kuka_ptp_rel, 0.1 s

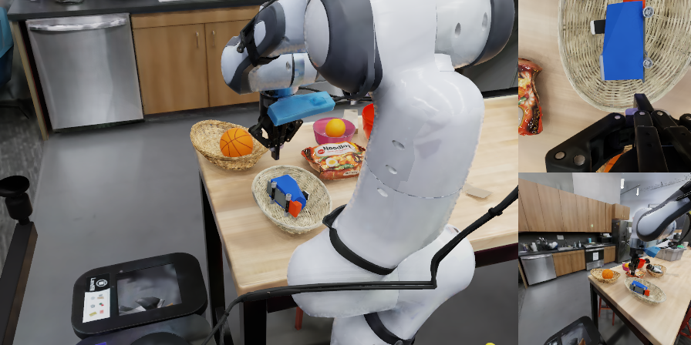R joints 7 -11 3 -137 0 131 -13, 476 87 124, 4 0 -100, -39 92 -2, 0. Camera -467 204 721, 82 -7 -56, -8 -100 0

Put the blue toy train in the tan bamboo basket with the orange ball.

PTP_REL {A1 -0.02, A2 -0.12, A3 -0.08, A4 -0.20, A5 0.02, A6 -0.03, A7 -0.28}
GRIP(40.0)
